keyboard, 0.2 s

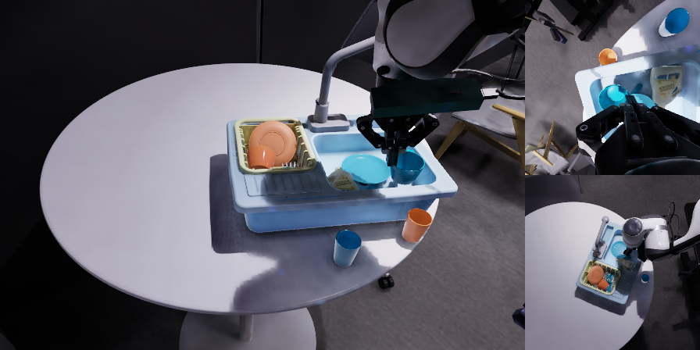R 240 379 497, 16 99 -1, -98 16 10, 5. Camera 502, 2 65 76, 100 -3 0

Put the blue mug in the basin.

> f9 x5
